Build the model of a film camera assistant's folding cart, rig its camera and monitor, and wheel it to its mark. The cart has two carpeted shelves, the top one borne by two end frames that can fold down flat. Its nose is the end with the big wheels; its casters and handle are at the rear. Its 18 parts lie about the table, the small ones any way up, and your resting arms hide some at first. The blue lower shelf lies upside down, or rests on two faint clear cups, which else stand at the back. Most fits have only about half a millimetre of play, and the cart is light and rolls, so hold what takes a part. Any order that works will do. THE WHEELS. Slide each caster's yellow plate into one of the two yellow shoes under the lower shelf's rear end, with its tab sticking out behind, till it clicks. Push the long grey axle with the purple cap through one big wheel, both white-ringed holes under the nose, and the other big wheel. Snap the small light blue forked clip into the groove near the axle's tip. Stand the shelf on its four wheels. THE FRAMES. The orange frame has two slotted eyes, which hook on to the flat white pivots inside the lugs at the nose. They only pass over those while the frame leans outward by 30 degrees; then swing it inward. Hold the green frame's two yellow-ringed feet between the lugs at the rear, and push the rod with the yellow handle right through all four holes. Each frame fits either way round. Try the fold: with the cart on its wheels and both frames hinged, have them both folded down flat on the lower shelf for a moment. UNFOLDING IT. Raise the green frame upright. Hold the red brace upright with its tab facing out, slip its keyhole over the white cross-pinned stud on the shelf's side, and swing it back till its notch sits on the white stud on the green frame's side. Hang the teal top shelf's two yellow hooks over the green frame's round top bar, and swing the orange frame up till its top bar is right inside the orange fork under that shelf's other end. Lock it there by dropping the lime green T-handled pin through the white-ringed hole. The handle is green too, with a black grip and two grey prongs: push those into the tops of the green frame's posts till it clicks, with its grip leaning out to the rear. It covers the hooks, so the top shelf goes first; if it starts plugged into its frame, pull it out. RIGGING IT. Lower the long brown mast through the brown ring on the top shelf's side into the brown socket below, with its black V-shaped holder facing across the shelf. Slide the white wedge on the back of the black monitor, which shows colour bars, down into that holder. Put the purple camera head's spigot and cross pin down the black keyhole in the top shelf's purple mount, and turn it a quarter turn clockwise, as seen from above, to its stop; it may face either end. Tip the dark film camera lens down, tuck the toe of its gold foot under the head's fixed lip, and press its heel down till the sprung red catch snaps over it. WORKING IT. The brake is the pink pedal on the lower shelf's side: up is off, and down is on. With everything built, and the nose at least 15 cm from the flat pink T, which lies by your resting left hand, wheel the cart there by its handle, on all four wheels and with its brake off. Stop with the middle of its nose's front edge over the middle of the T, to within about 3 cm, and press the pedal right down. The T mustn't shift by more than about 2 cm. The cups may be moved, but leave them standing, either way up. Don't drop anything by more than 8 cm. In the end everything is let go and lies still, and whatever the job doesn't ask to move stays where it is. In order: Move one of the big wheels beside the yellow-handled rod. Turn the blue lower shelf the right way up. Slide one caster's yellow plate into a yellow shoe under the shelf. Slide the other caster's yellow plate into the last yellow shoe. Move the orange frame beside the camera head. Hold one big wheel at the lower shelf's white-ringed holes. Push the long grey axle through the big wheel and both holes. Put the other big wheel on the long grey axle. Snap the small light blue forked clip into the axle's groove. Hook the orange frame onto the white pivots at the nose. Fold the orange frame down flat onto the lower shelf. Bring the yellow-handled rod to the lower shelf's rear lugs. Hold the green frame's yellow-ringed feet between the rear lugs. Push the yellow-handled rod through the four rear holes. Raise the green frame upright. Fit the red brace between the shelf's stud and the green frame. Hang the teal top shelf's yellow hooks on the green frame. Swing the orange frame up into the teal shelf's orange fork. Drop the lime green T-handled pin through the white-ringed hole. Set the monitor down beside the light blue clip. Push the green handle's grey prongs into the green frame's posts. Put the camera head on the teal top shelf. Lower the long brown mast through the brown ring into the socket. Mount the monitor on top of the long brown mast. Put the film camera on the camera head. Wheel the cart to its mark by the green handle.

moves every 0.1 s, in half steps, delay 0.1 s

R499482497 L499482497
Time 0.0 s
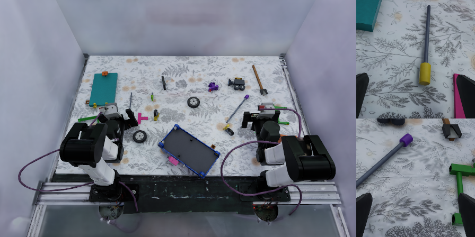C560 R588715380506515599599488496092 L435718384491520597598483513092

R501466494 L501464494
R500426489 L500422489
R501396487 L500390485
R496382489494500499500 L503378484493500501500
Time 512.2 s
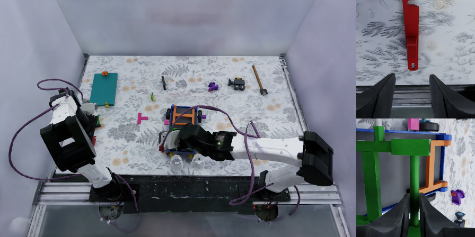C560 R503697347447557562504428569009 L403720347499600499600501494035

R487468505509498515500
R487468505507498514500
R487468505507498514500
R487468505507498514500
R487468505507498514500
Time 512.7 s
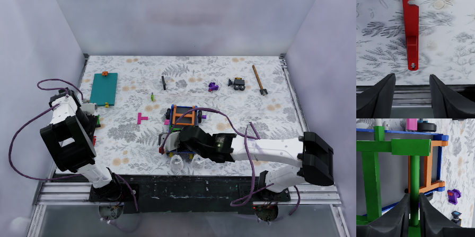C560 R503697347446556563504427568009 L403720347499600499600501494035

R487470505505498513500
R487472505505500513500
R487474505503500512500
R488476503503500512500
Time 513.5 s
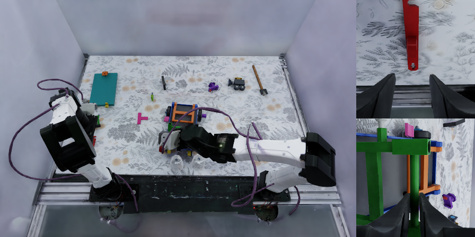C560 R502694348443551564507426566009 L403720347499600499600501494035

hold
hold
hold
hold
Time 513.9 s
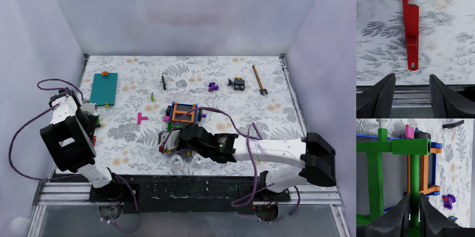C560 R501693347442551564507426566009 L403720347499600499600501494035

R502502501499502497490
hold
hold
hold
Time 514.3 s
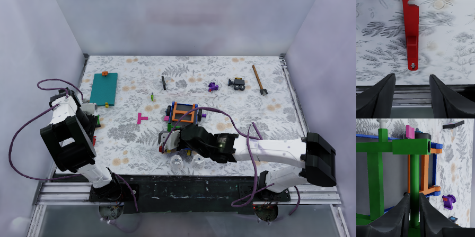C560 R501693347442551564507426567009 L403720347499600499600501494035

hold
hold
hold
hold
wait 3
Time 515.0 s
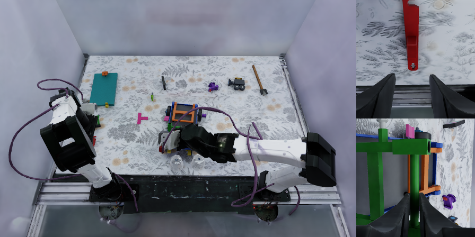C560 R501693347442552563507426567009 L403720347499600499600501494035

hold
hold
hold
hold
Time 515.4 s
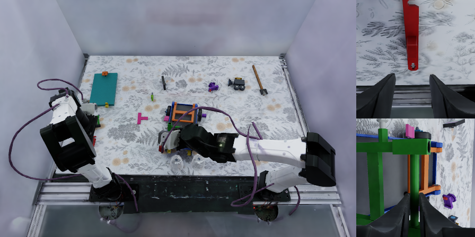C560 R501694347443552564507426567009 L403720347499600499600501494035

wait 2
R500500500506500501492
R500500500513500499492
R501500503520500498492
R501502503525500498492
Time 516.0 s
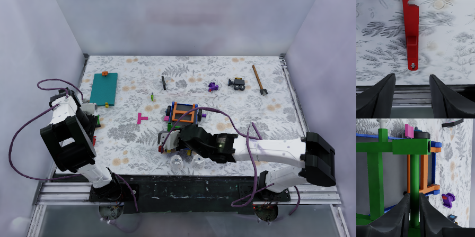C560 R501692347443549566508424565009 L403720347499600499600501494035

R506510502528498495492
R504510502531498494492
R503508503533498495492
R502504505533500495492
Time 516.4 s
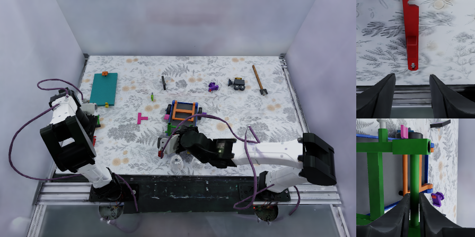C560 R501693347444543571506417555009 L403720347499600499600501494035

R504502506532500496492
R505500504534500497492
R506500502534498497492
R506500502534498497492
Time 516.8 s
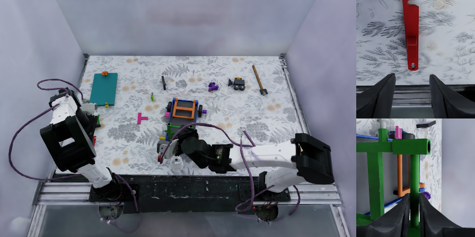C560 R501693348445534576505410543009 L403720347499600499600501494035

R506500502532498496492
R504500502530498496492
R504500500521498496492
R504500500514498497492
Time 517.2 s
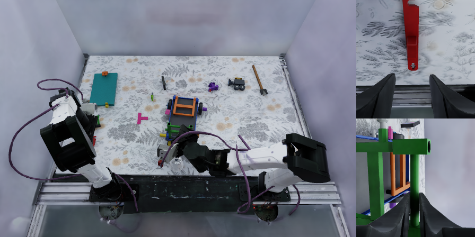C560 R501693349445524580504405531009 L403720347499600499600501494035

R505502498507498499492
R505504498505498498492
R506508496505496498492
R506508496
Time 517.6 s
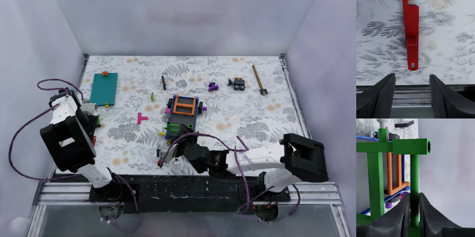C560 R501692349446523581504405529009 L403720347499600499600501494035

R506508496
R503504497
hold
hold
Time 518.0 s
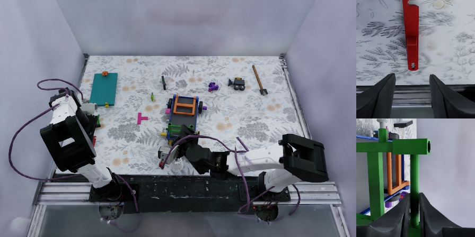C560 R502693348445521581503404528009 L403720347499600499600501494035

hold
hold
R498502499494500499492
R498502499489500500492
